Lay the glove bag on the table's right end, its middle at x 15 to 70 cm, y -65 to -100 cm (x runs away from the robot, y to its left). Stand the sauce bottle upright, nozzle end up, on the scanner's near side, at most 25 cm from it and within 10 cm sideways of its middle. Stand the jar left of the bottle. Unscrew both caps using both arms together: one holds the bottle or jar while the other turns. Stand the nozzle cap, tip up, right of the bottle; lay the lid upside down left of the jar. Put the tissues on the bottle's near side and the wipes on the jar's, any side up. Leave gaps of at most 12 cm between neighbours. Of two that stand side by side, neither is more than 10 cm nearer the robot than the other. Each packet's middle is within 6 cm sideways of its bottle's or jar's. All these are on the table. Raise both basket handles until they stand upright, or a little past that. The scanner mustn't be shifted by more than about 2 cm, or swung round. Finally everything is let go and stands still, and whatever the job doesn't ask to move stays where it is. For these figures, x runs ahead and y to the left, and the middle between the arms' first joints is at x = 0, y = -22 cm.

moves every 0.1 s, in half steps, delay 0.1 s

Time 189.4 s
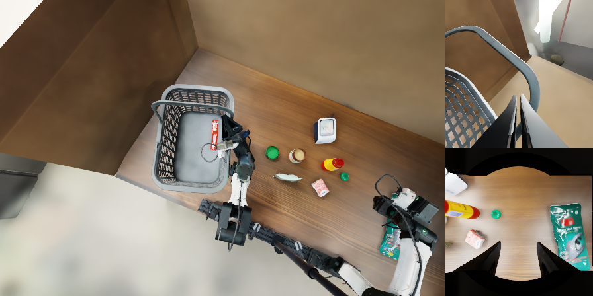C579 R665756240519592535588500452062 L500705317454456578571430502011

L472484449499516456508
L462484458500516449512
L459484473502516444508
L460474490504518443510
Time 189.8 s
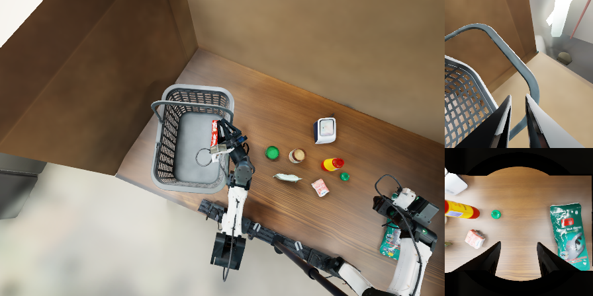C579 R665756240519592535588500452062 L495704312453474584557418507026

L465458497510520442507
L468448498512522441510
L472452502510522442507
L476452505508524443509
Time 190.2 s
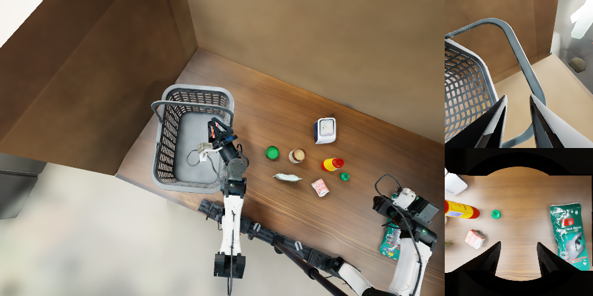C579 R665756240519592535588500452062 L487701312453492588535407510039

L478454506507524444507
L484456508507524448508
L488462512506522451505
L491480528504520461500
